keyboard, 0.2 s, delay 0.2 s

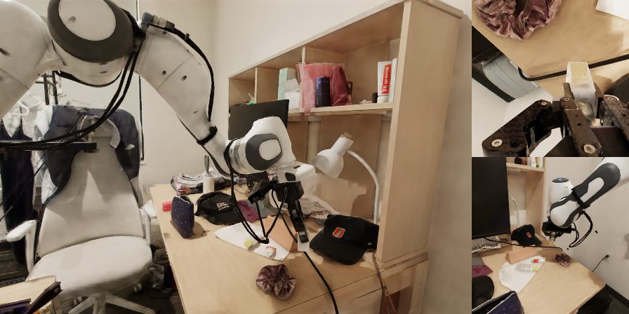R 197 308 609, 33 94 -8, 22 1 98, 23. Camera 418, 0 14 99, 100 -2 0

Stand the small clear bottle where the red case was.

> d20 f13 s4 x22
